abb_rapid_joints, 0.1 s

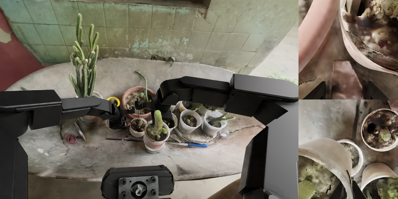R joints -90 35 101 -100 -89 28 69, 384 -91 176, -10 20 -97, 100 4 -9, 9. L joints 78 -26 -111 78 66 -23 -29, 472 42 22, 10 -46 -88, -99 -10 -6, 46. Camera 46 8 720, 64 -12 -76, -9 -99 8
T_ROB_R: MoveAbsJ [-90.3,35.4,100.6,-100.4,-88.6,28.0,69.1], vmax, fine, tool0;
T_ROB_R: g_MoveTo 9.5;
T_ROB_L: MoveAbsJ [77.8,-26.2,-111.4,77.6,66.3,-23.5,-29.4], vmax, fine, tool0;
T_ROB_L: g_MoveTo 46.5;

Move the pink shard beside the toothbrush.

T_ROB_R: g_MoveTo 0.0;
T_ROB_L: MoveAbsJ [77.0,-26.7,-111.8,77.8,66.2,-23.2,-29.4], vmax, fine, tool0;
T_ROB_L: g_MoveTo 22.9;
